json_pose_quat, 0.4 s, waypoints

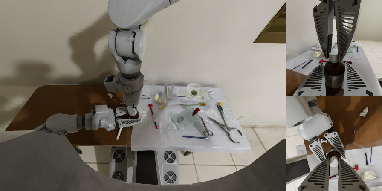R 167 63 105, 0 0 -100, 98 -18 0, 28. L 171 52 55, 29 -92 -27, -95 -30 0, 62. Base. Head 0 52. Camera -115 23 593, 61 -1 -79, 0 -100 1
{"right": {"position": [0.167, 0.063, 0.105], "rotation": [0.000, 0.768, 0.641, 0.000], "gripper": 0.028}, "left": {"position": [0.171, 0.052, 0.055], "rotation": [0.357, 0.640, -0.473, 0.488], "gripper": 0.062}, "base": [0.000, 0.000, 0.000], "head": [0.000, 0.914]}

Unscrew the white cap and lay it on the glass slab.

{"right": {"position": [0.167, 0.063, 0.109], "rotation": [0.001, 0.749, 0.663, 0.000], "gripper": 0.021}, "left": {"position": [0.172, 0.052, 0.057], "rotation": [0.356, 0.641, -0.473, 0.488], "gripper": 0.055}, "head": [0.000, 0.913]}
